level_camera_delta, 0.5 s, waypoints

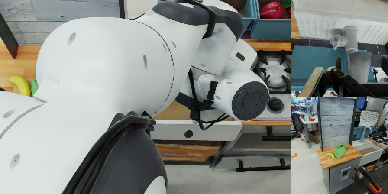R 127 778 453, -13 74 66, -98 0 -19, 67. Camera 922, 0 91 41, 100 0 0

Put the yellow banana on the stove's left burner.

R502481477500500500501
